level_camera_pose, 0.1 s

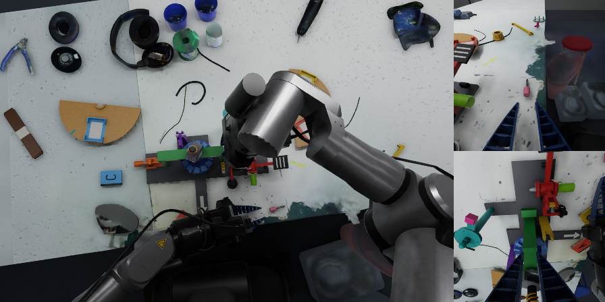R -8 719 127, -27 96 -2, 9 0 -100, 19. L 81 834 -26, 88 41 25, 27 1 -96, 23. Camera 859, 0 99 17, 100 0 0
R498680282473596498509500400019 L520709244588541525527501404023

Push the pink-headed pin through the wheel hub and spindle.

R498680282473596498509501400017 L522710244588541525527501404023
